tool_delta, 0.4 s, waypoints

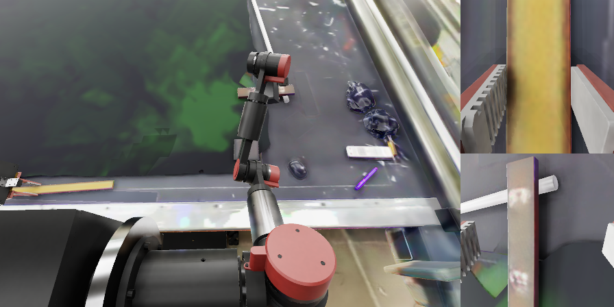R 178 607 573, 40 79 46, 5 48 -88, 69. L -723 743 211, 43 90 4, 8 1 -100, 33. Camera 759, 0 90 43, 100 0 0

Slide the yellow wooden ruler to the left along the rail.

R500500500500500500501 L483500492500500499514
